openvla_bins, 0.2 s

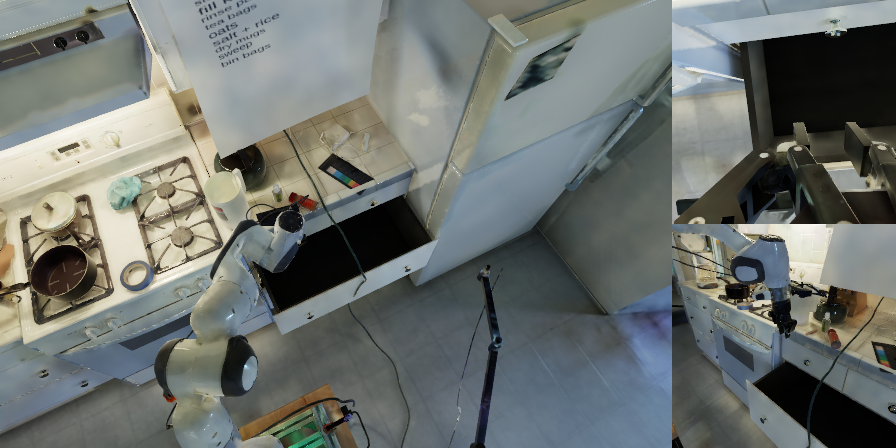R -175 86 1506, -15 27 95, 93 -27 23, 34. Camera 1436, 0 -46 -89

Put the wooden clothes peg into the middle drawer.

118 105 131 126 128 128 99
